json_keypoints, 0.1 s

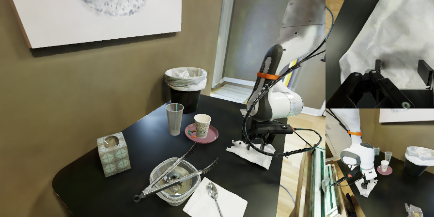R 286 -160 16, -7 3 -100, 82 57 -4, 60. Camera 224 569 568, 59 -65 -47, -75 -66 -4
{"arm": {"points": [293.5, -163.4, 136.1, 252.7, -182.8, 17.9, 318.5, -137.3, 14.8]}}

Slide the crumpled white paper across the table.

{"arm": {"points": [256.5, -210.0, 133.1, 216.7, -231.9, 15.1, 280.7, -184.5, 11.6]}}
